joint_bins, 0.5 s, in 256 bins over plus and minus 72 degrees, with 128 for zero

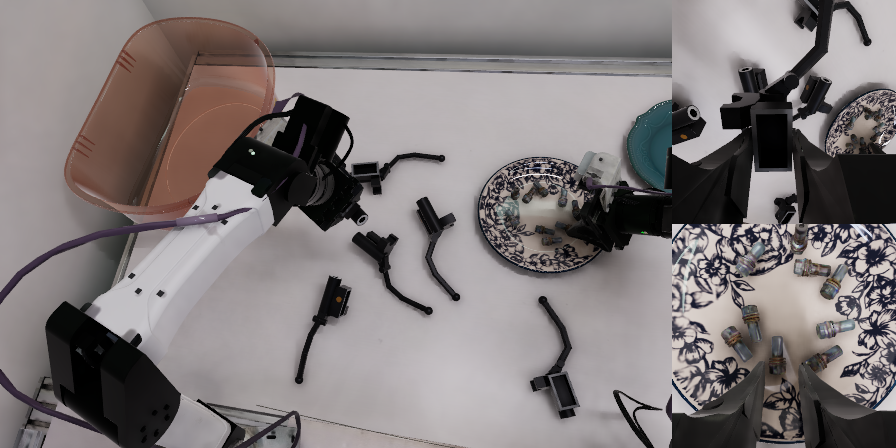R joints -5 108 53 -6 -49 -54, 379 -227 37, 37 71 -60, 89 -45 1, 25. L joints -29 95 83 -53 -11 -71, 349 133 184, 45 1 -90, 66 -69 32, 28. Camera 2 3 876, 40 18 -90, 7 -98 -16

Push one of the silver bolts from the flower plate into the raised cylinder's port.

128 128 128 127 128 128 73 128 128 128 128 128 128 0
